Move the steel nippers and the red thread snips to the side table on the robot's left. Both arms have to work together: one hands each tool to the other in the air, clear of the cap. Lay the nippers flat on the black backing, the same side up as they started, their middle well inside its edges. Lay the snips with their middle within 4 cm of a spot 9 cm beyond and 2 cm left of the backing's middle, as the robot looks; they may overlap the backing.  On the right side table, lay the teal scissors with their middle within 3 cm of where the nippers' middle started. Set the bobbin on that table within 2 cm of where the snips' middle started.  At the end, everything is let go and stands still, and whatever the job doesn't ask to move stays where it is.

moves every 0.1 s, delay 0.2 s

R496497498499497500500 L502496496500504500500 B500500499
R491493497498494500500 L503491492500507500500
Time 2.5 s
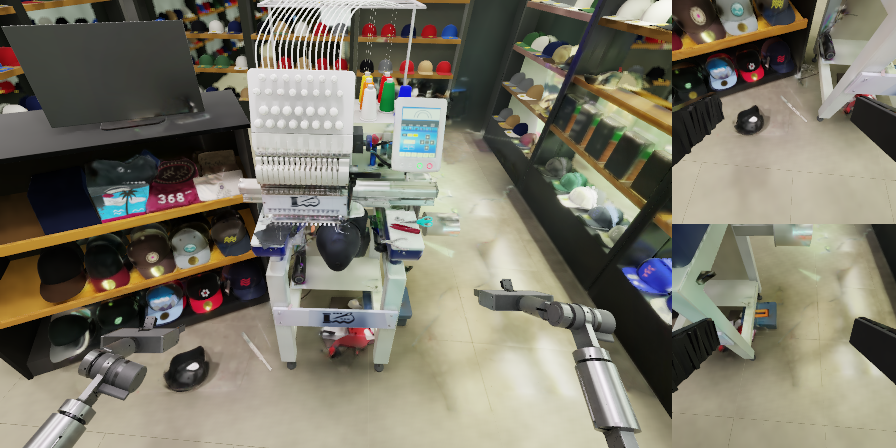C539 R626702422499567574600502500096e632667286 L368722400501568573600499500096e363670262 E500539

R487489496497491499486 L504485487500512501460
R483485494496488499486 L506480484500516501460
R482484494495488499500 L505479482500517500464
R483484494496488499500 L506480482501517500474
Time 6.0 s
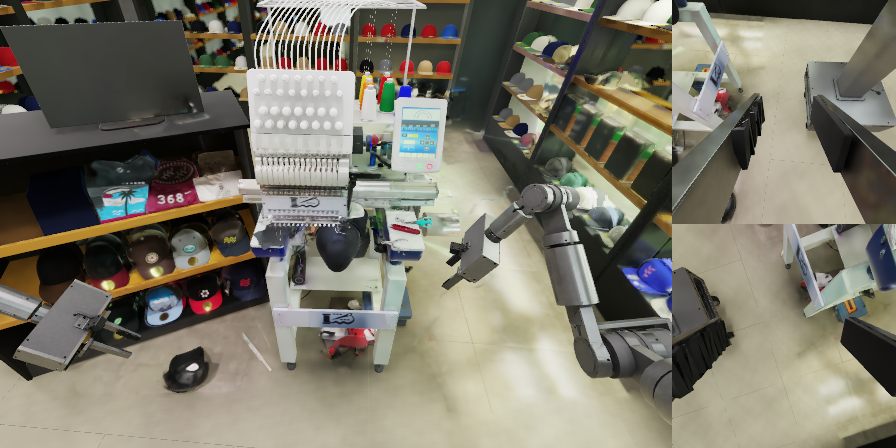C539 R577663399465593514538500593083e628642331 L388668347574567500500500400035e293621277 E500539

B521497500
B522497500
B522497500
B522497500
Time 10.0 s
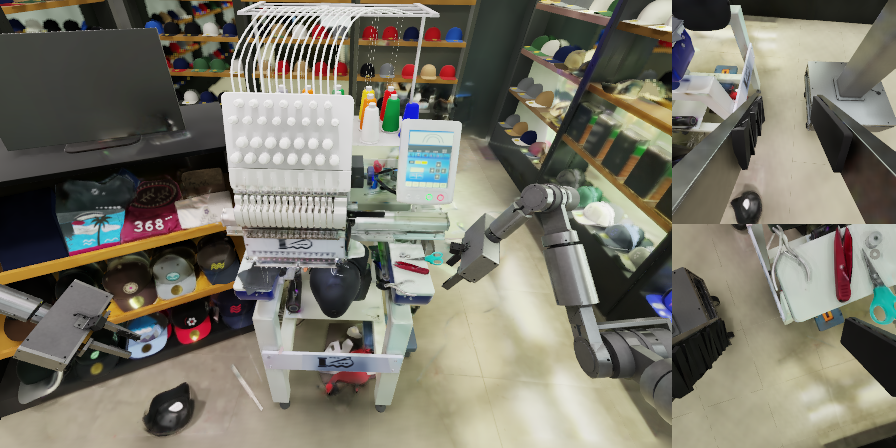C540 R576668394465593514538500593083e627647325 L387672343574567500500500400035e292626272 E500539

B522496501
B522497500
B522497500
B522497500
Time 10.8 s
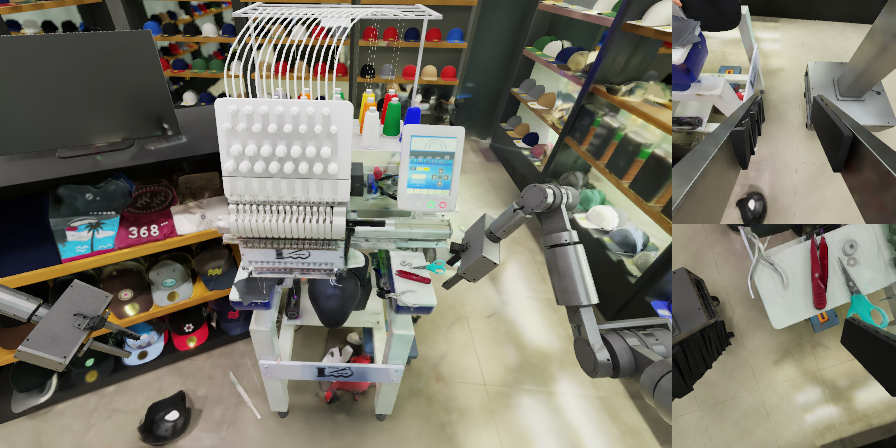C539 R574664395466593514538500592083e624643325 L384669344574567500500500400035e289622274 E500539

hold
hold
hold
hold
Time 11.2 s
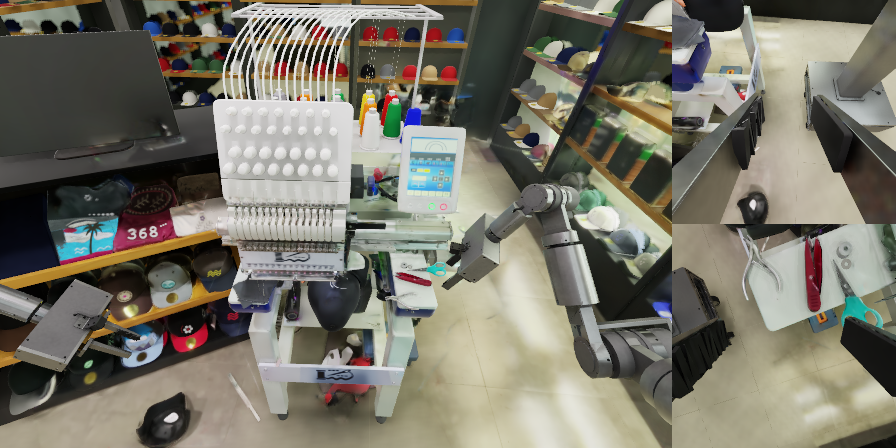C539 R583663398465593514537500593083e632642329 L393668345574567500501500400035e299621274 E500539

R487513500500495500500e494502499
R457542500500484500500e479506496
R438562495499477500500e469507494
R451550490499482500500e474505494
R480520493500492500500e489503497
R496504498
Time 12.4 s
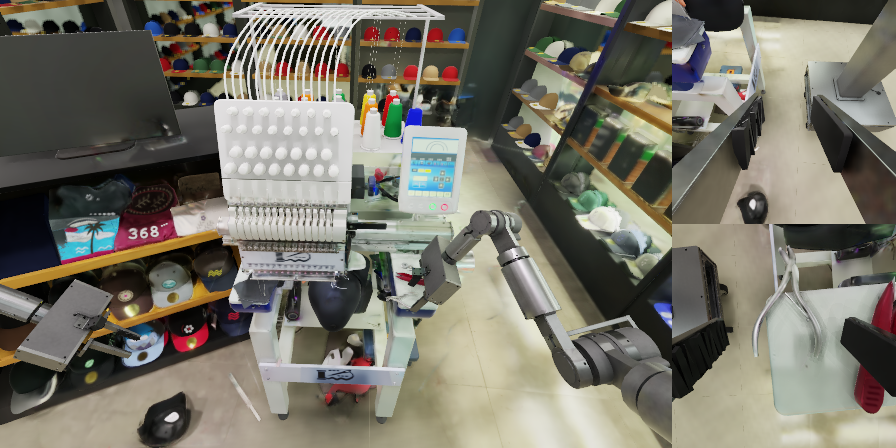C539 R561685396463593504510500599083e623645326 L393668345574567500501500400035e299621274 E500539

R501510500
R500509500
R500507500
R500503500500501500460
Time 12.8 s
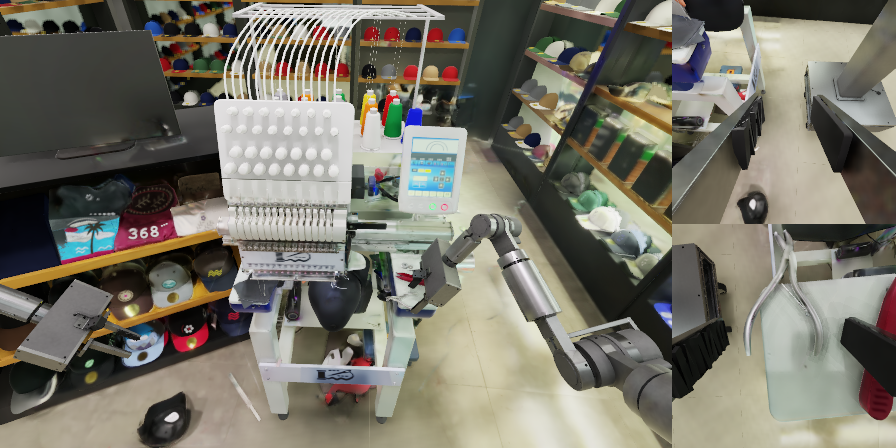C539 R562688396463593504510500599083e623646325 L393668345574567500501500400035e299621274 E500539

R500501499500501500460
R500500499500500500460
R500500500500500500460
R500500500500500500460
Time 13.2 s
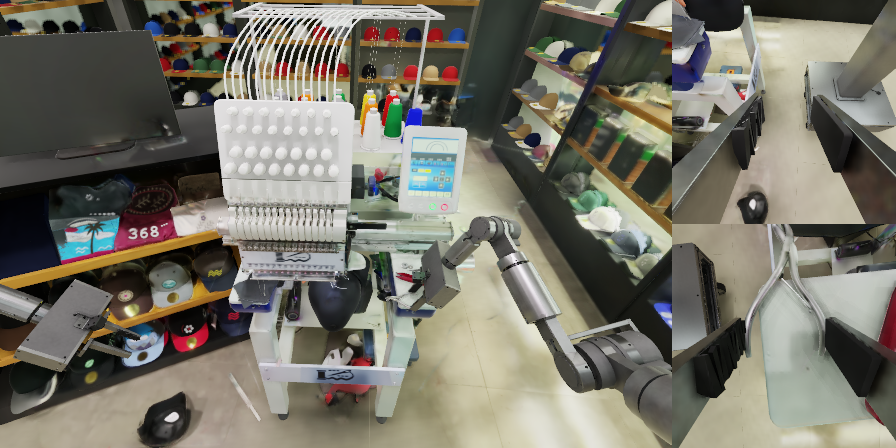C539 R562689396463593504511500599055e623646325 L393668345574567500501500400035e299621274 E500539

R500500500500500500460
R500490498
R500479497
R500473484500499500490
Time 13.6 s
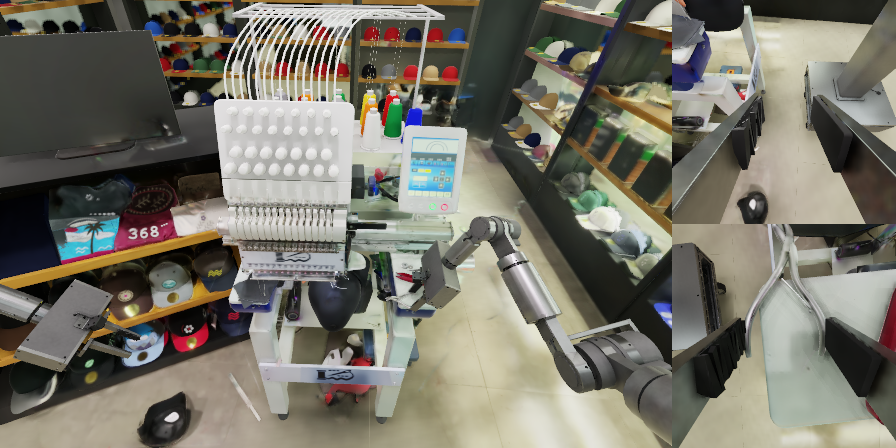C539 R562688396463593504511500599055e624646325 L393668345574567500501500400035e299621274 E500539

R501471470
R501474465500499500490
R501476464500498500490
R500475464
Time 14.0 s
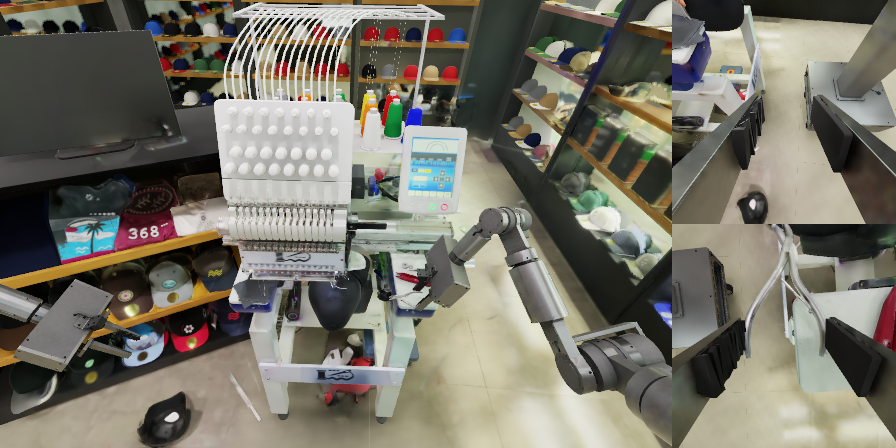C539 R562678388463593504510500600055e624647324 L393668345574567500501500400035e299621274 E500539

R500476463500498500490
R500481470
R500485479
R500493489
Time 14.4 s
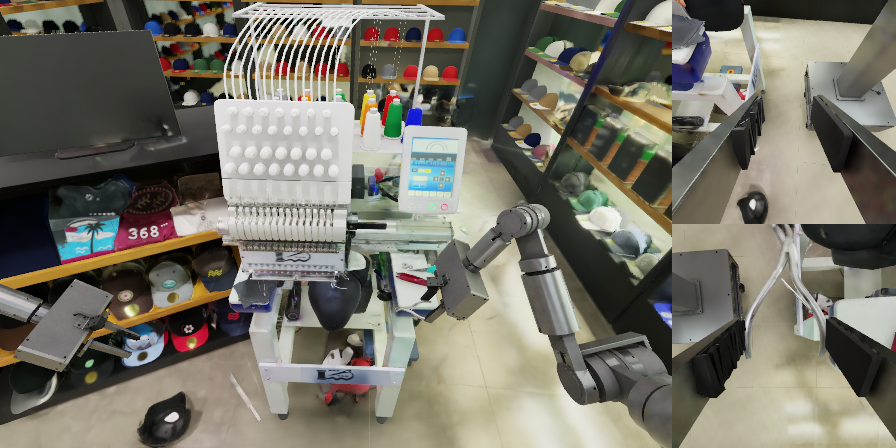C539 R563666370463593502506500600055e624650321 L393668345574567500501500400035e299621274 E500539

hold
hold
hold
R485502499500499501490e490499500
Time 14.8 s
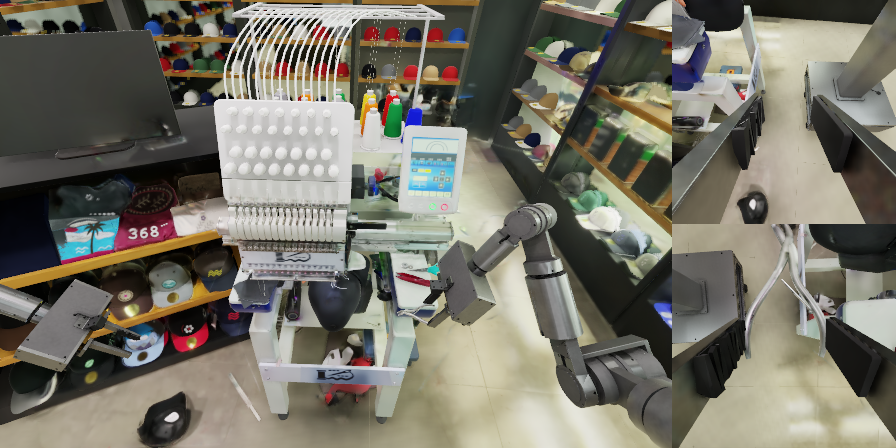C539 R563663366463593502506500600055e622650320 L393668345574567500501500400035e299621274 E500539

R445506496498497502490e464497499
R402510487497496501490e436491497
R379509474499494500490e421486491
R379506463501493500490e421482484
R398503461502494499490e434481482
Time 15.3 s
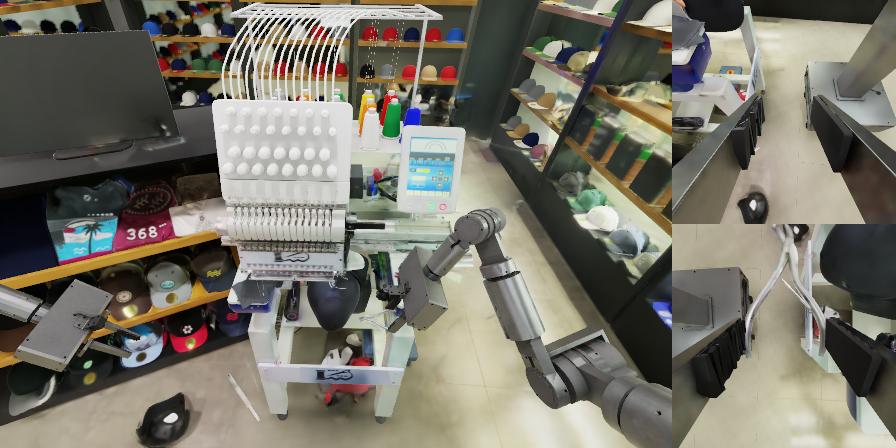C539 R533667362462592499502503600055e605648319 L393668345574567500501500400035e299621274 E500539

R439500472502495499490e460486488
R478498488e485494495
R496499498
R500500500
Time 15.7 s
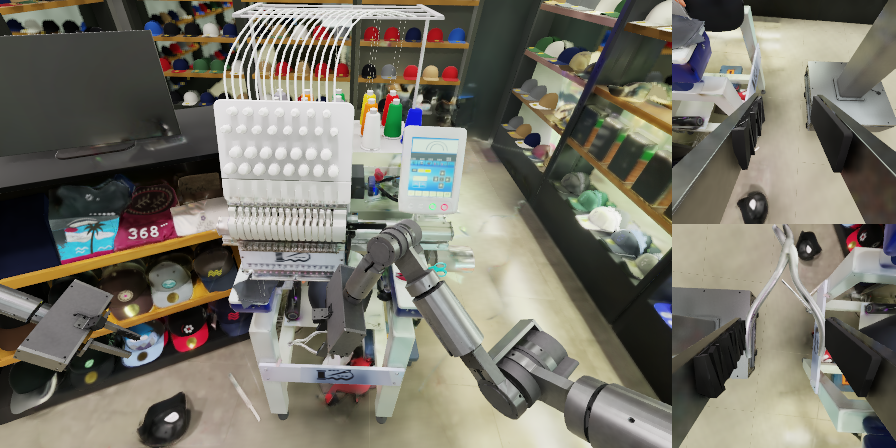C539 R497668349462593498495500600055e581641313 L393668345574567500501500400035e299621274 E500539

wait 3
L507504500e505507503
L526514501497500500500e518524510
L553522502495500500500e536542522
L578521504496500499500e554553531
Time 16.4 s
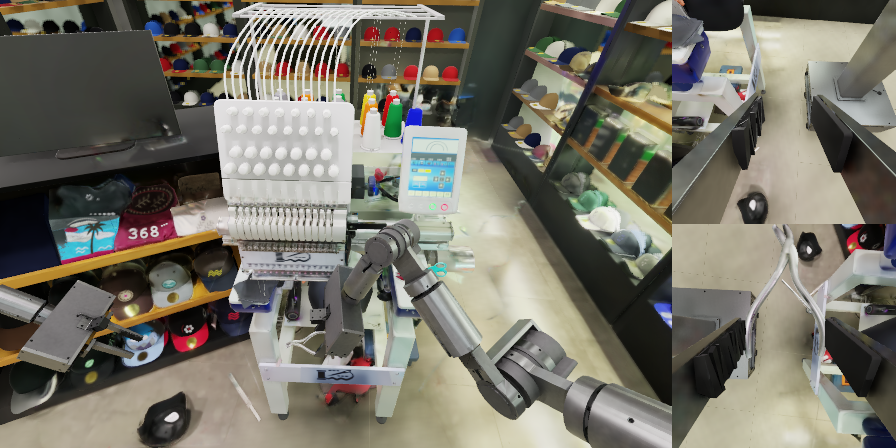C539 R497668349462593498494500600055e581641313 L396670345574567500501499400035e302625276 E500539

L597512506497501499500e569553539
L609498507e581545547
L611482506503501500500e584532547
L600472503506502499500e579519542
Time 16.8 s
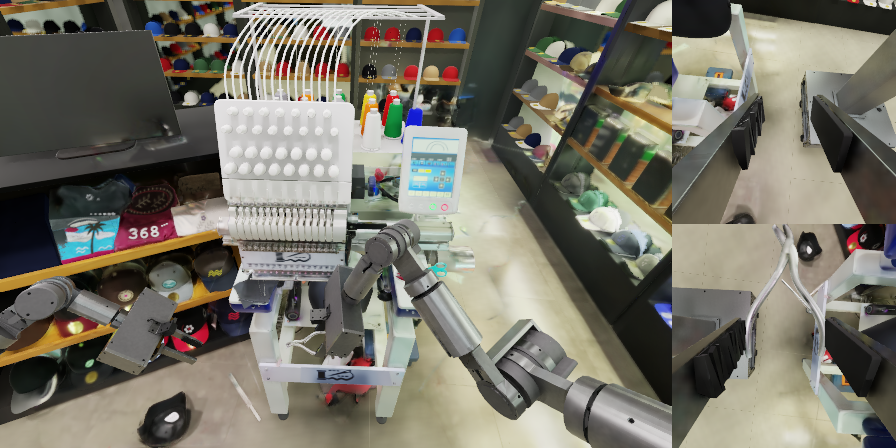C539 R497668349462593498494500600055e581641312 L432677347574568496501493400035e326645290 E500539

L579470500505502498500e564508532
L547479499503500499500e539502519
L518491500e514500507
L503498499
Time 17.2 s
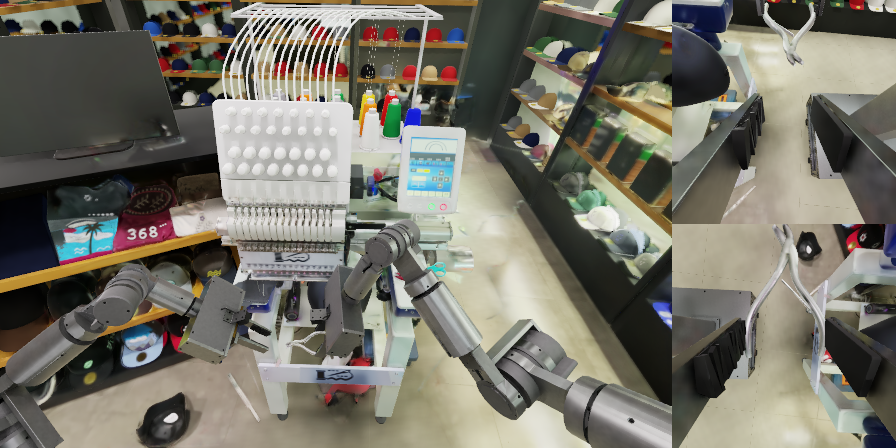C539 R497668349463593498494500600055e581641313 L469667349574567499500499400035e355653306 E500539

hold
hold
hold
L506502500
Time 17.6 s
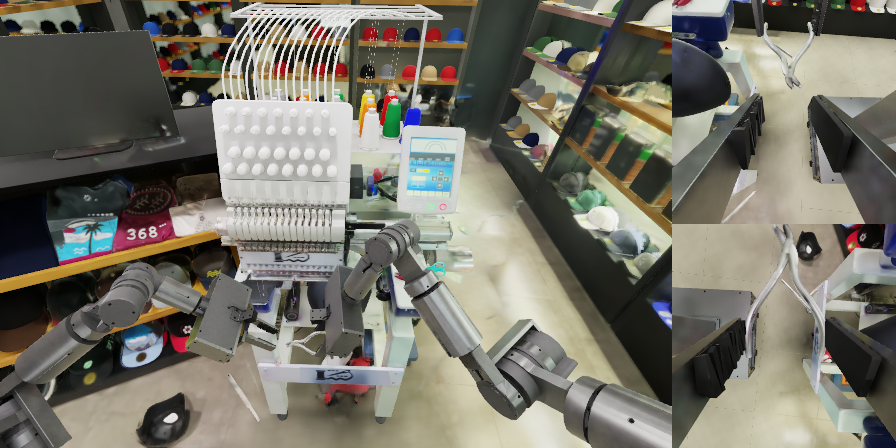C539 R497668349463593498494500600055e581641313 L472666349574567500500500400035e358653307 E500539

L511503499
L513503498
L513503498
L508501499
L508501499
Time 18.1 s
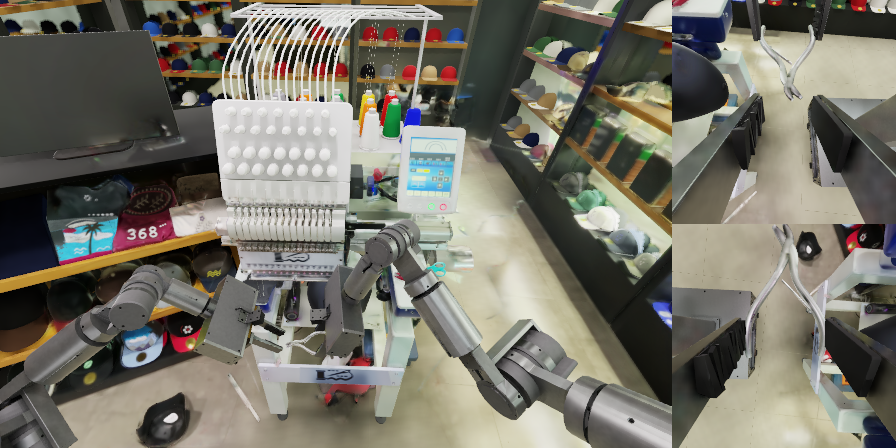C539 R497668349463593498494500600055e581641313 L476667348574567500500500400035e362654308 E500539

L512503499
L508502499e511504497
L507501499e511505497
L512502498
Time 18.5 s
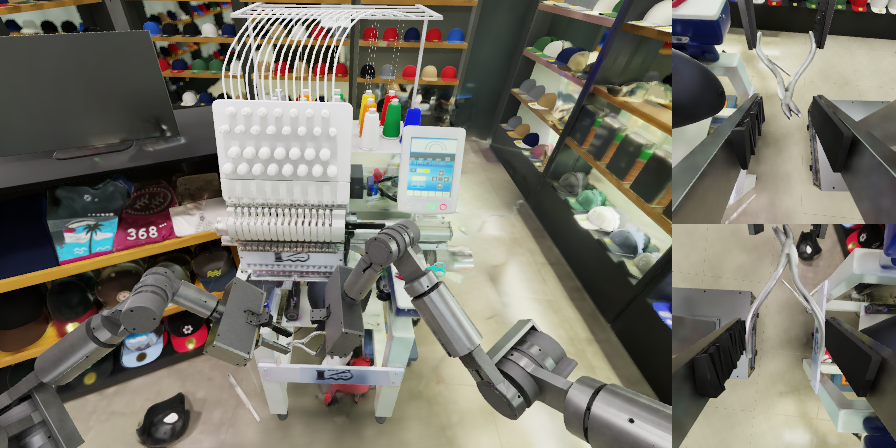C539 R497668349463593498494500600055e581641313 L480668348574567500500500400035e365654308 E500539

L508502499500501500465
L502501500500501500465
L500500500501500500483
L500500500501500500483
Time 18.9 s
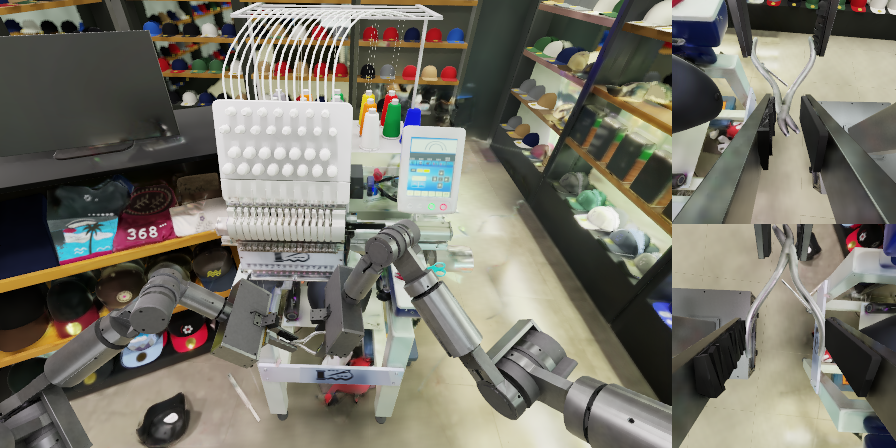C539 R497668349463593498495500600055e581641313 L483669348574567499500499400018e369655307 E500539

L500500500500500500483
R500500500500500500520
R500500500500500500520
R500501500500500500510 L500500500500500500484
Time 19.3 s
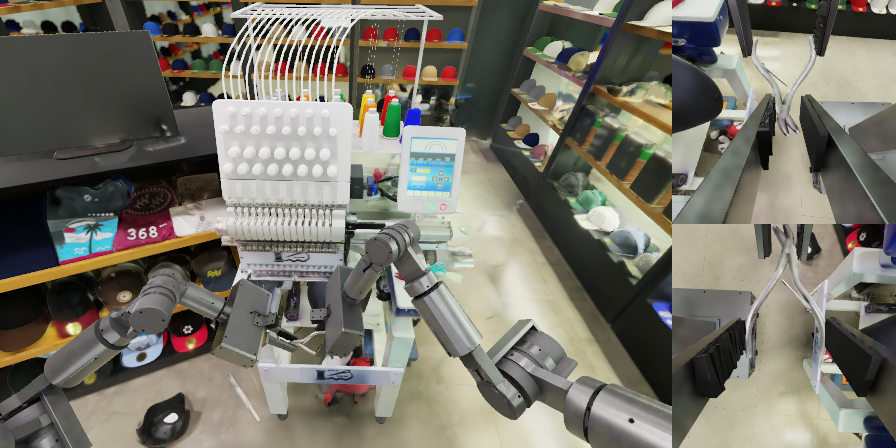C539 R497668349463593498495500600060e581641313 L483669348574567500500500400017e369655307 E500539

L500500500500500500486
L500500500500500500486
L500500500500500500486
R509494501500503500500 L492494502
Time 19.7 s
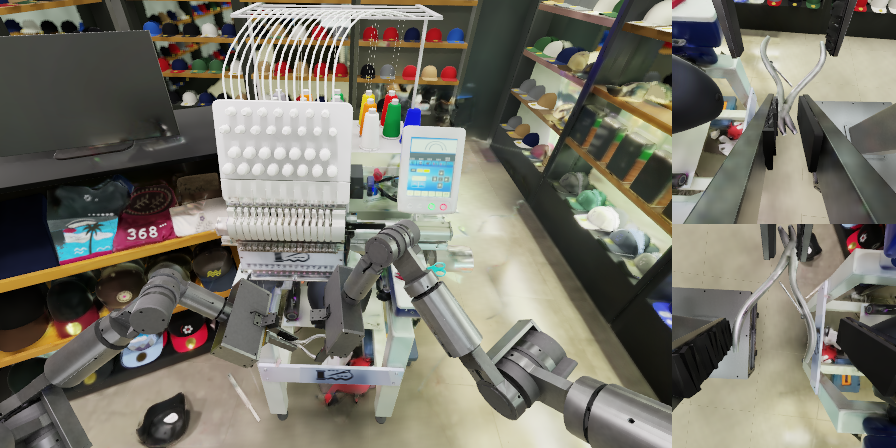C539 R497668349462593498494500600076e581641313 L483669348574567500500500400014e368655308 E500539

R518488502500505500500 L483488503
R530480504500508500460 L472480506
R539473505500510500460 L464473510500498500490
R541473505501510500484 L462472511
R541473505501511500495 L462472510
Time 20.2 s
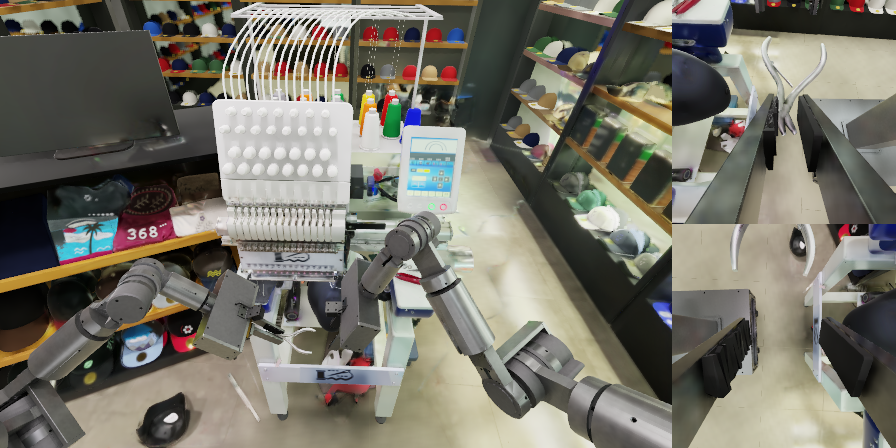C539 R508661350463593501504500600045e585642314 L474661349574567500500500400014e363653309 E500539

R541473506500511500500 L462472511500498500490e481491505
R540472506500510501500 L462472511e483491504
R531478504500508501500 L471478508
R522484503500506500500 L479484506
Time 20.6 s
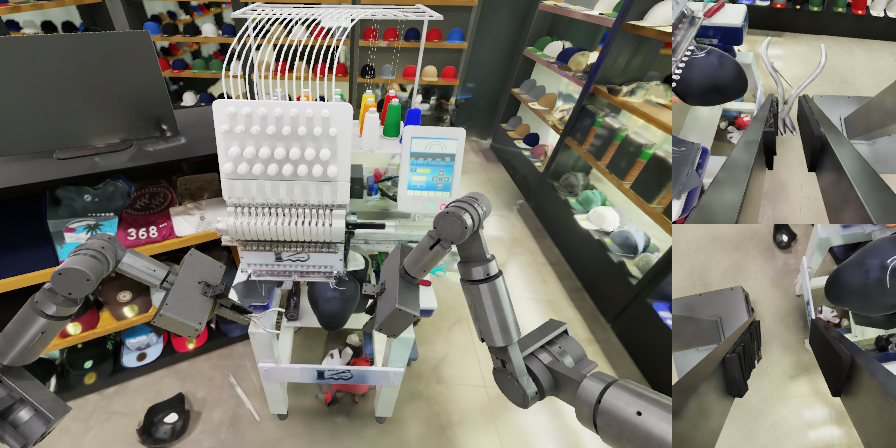C539 R526648352464593507520500598035e591642318 L457649353574567501502499400014e353648312 E500539

R511492502500503500500 L489492503
R502498501 L498498502
hold
hold
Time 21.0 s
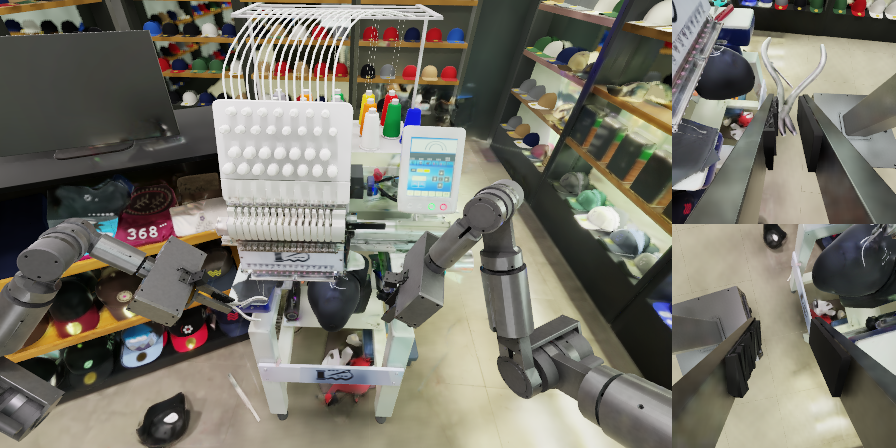C539 R534643353464593510527500596035e593641321 L450643355574567502503500400014e349645313 E500539

hold
L497504503e497502497
L487513512e492503492
L475525522499499500490e486504487
L464535528e481504482
L455542529499498500490e478504479
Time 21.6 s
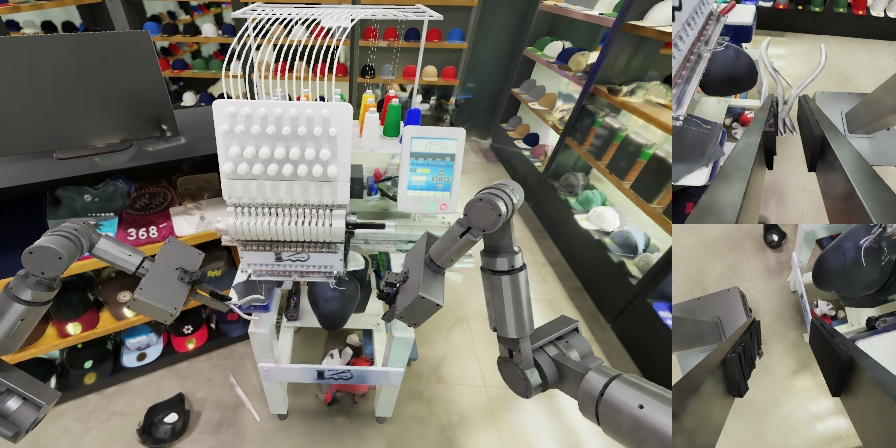C539 R534643353464593510527500596035e593641321 L446648359574567502503500400014e347646311 E500539

L448545528499497500490e477503478
L446544524500497500490e478501479
L450540518500497500490e480500481
L459532512500497500490e485499485
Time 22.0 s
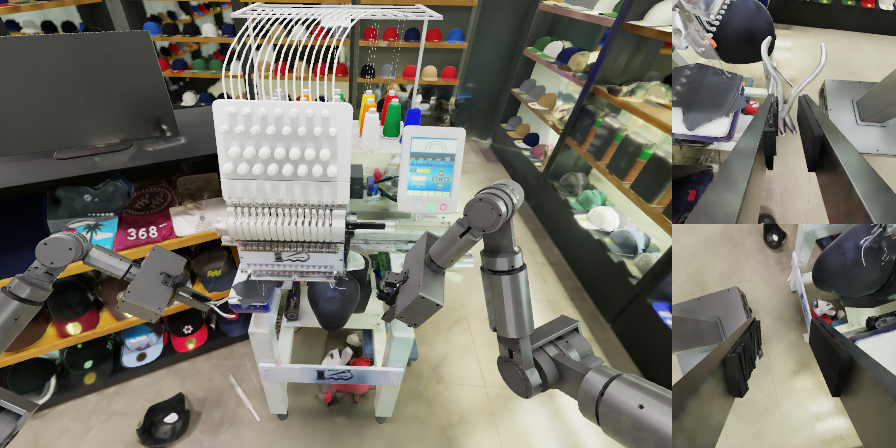C539 R534643353464593510527500596035e593641321 L425666372574567504505499400014e338647303 E500539

L474518507e491500491
L490507502e497500497
L498501500
hold
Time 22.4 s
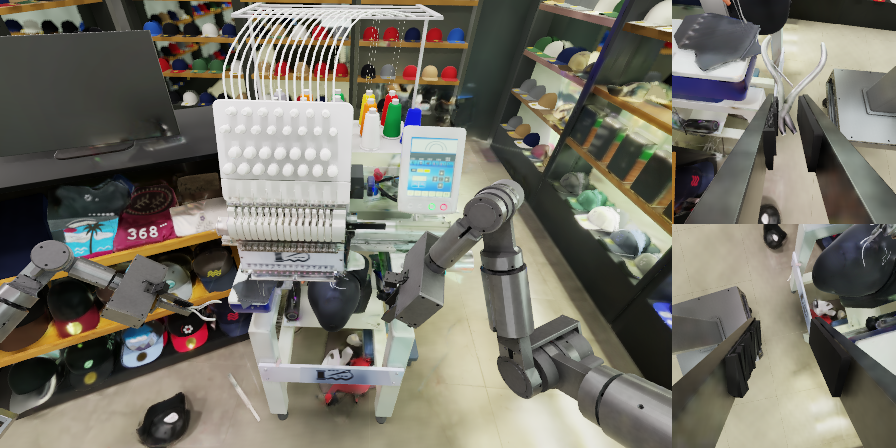C539 R534643353464593510527500596035e593641321 L411677376574567506508500400014e332647298 E500539

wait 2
L502502503e503500502
L507505512e510501510
L513507524e519500520
L519508532500501498490e527498528
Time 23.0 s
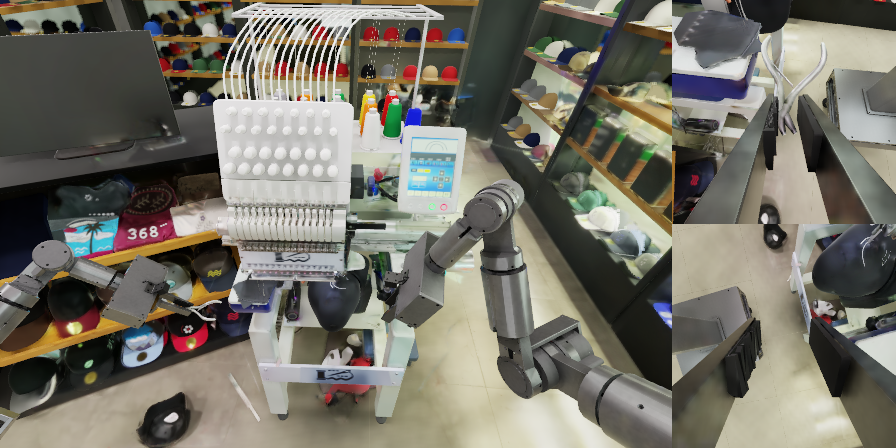C539 R534643353464593510527500596035e593641321 L411678378574567506509499400014e334647299 E500539

L525508536e533495534
L530506539500503499490e537491538
L532503538500504500490e540485541
L532500535500503500490e538482537
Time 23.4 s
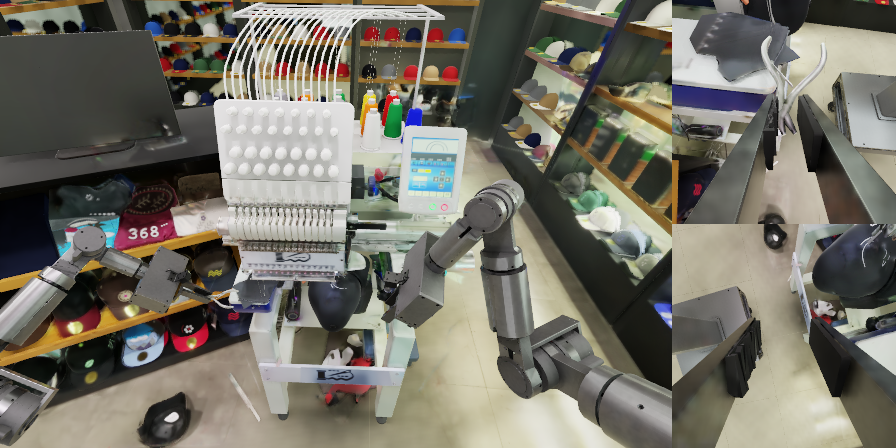C539 R534643353464593510527500596035e593641321 L418681390575566505508499400014e343646309 E500539

L529498530501504500490e535480533
L525496524501504501490e530481527
L519494518501503501490e523484520
L512495510e513490511
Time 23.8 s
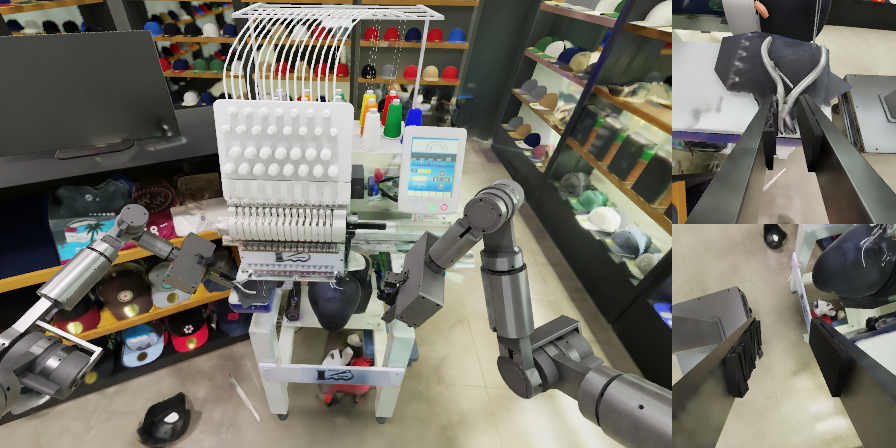C539 R534643353464593510527500596035e593641321 L432683406575566500501499400014e361638326 E500539

L504499503e504497503
hold
hold
hold
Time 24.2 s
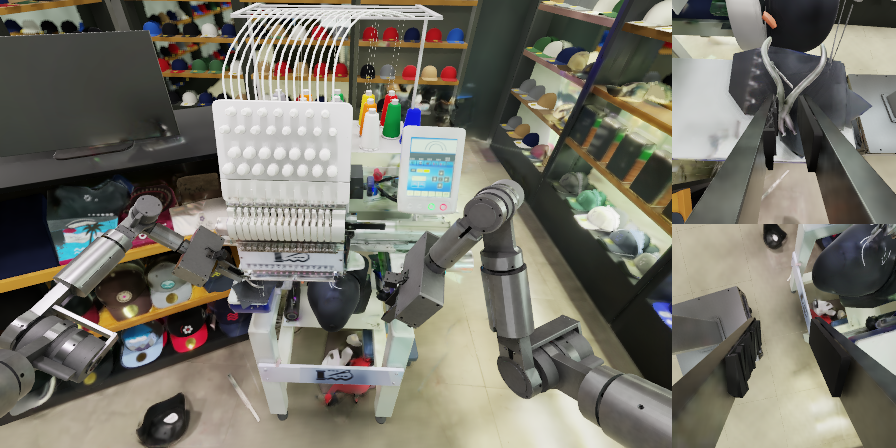C539 R534643353464593510527500596035e593641321 L436682410575567499499500400014e366634331 E500539

hold
L503504500
L505508501
L506509501
L506508500500500501490
L504506500
L503505500
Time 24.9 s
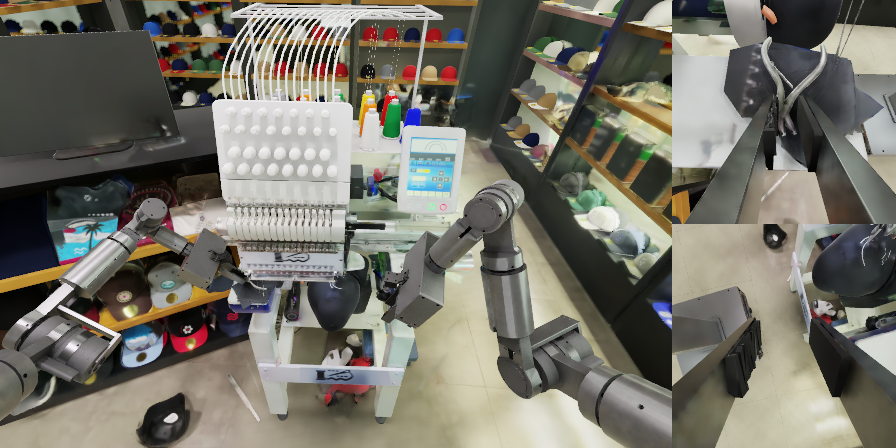C539 R534643353464593510527500596035e593641321 L438685410574567499499500400014e368634332 E500539

L502503500500500500517
L500501500500500500517
L500500500500500500506
hold
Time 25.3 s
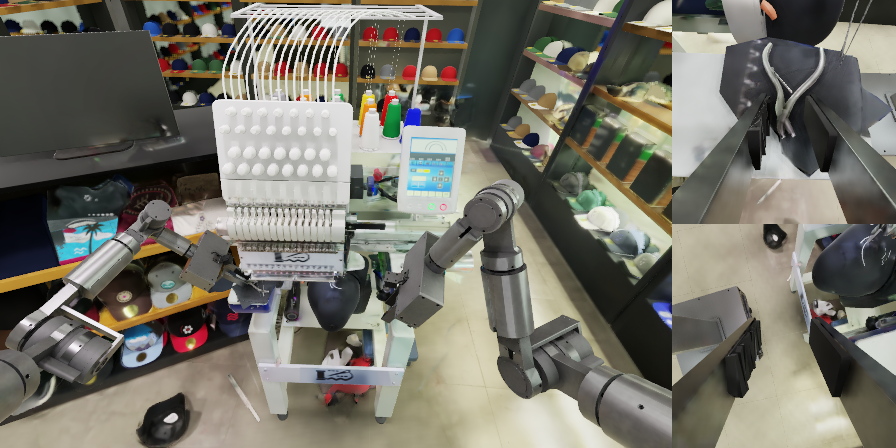C539 R534643353464593510527500596035e593641321 L439686410574567499499500400024e369634332 E500539

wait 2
L490493500
L481487499
L475480490500500500513
L471475481500500500513
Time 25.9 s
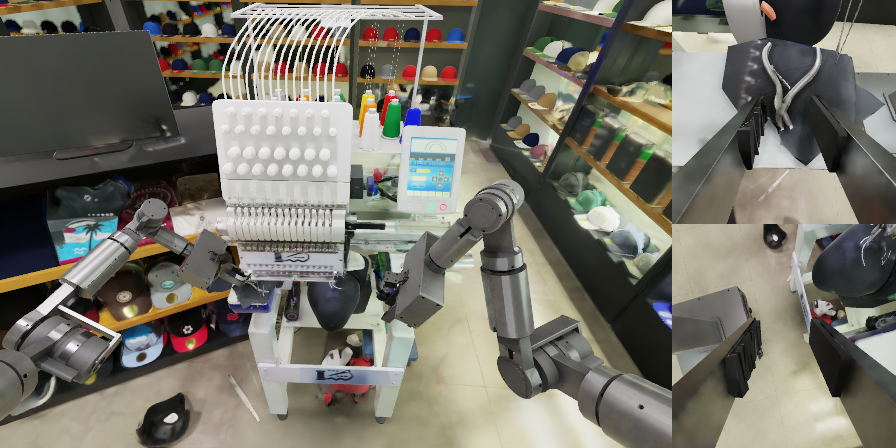C539 R534643353464593510527500596035e593641321 L436684410574567499499500400031e366634331 E500539

L470476476
L472476473
L472477472
L473477473
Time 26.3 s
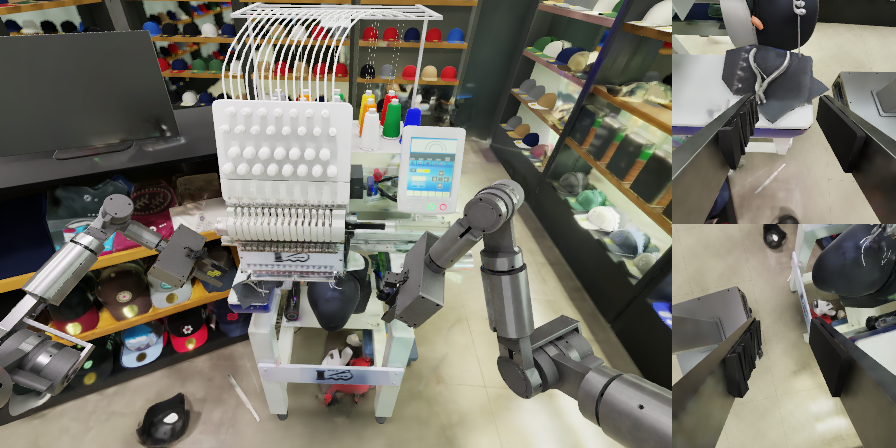C539 R534643353464593510527500596035e593641321 L425673401574567499499500400044e354637325 E500539

L478481478
L483485483
L491493491
L498500499
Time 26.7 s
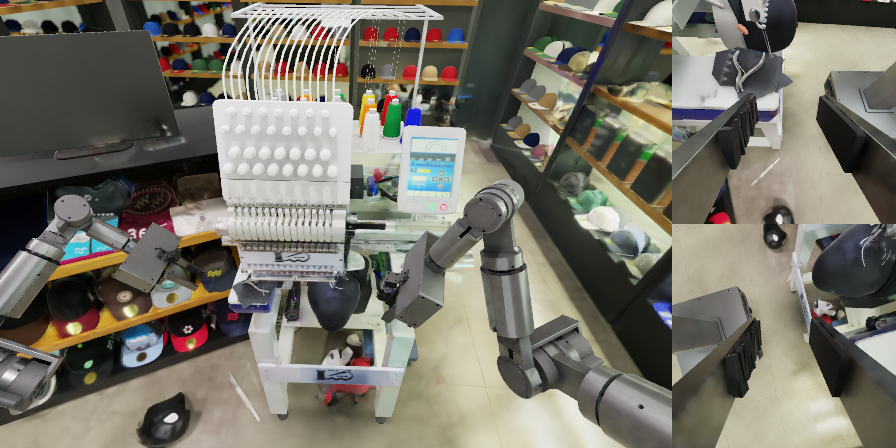C539 R534643353464593510527500596035e593641321 L414664390574567499499500400044e343639317 E500539

hold
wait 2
R501503506e503501501
R504510520e509501504
R510519537e518501508
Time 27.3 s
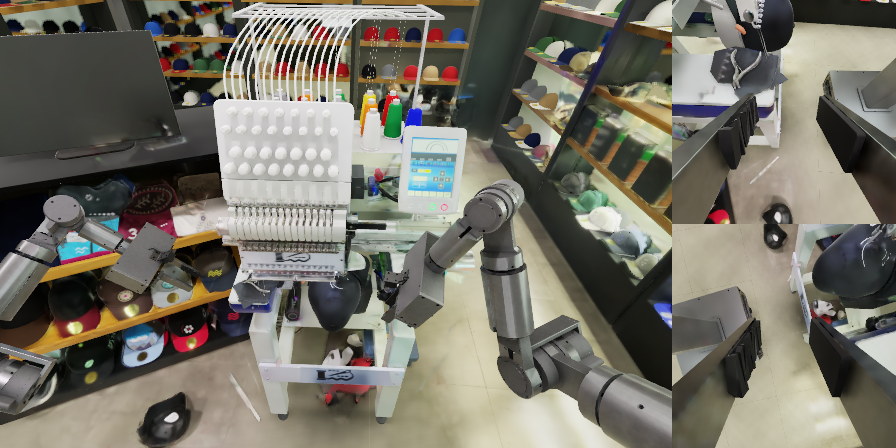C539 R534643353464593510527500596035e594641321 L413663389574567499499500400044e341639316 E500539

R518527552499500500500e525501511
R528535562498501500500e530500513
R537541567499502500500e534499513
R546545567500503500500e536498512
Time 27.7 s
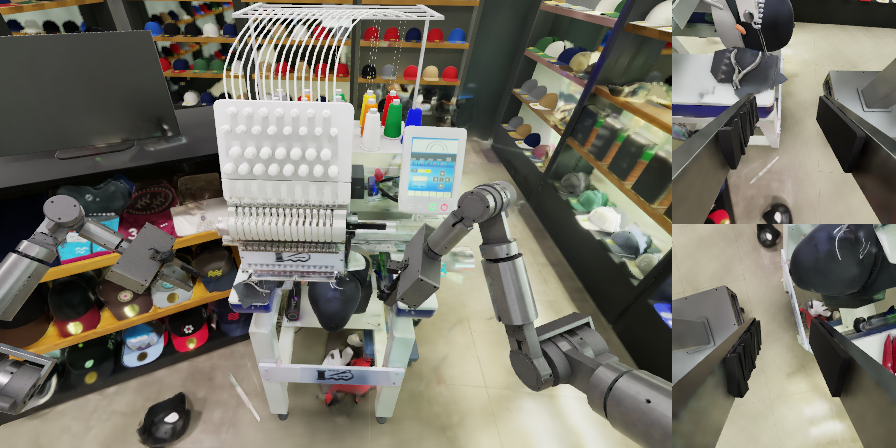C539 R539653372463593509527501596035e602641324 L413663389574567499499500400044e341639316 E500539

R552546562500504499500e536497511
R555543554500504499500e533496509
R552537543500504500500e528497507
R542528530501503500500e522498504
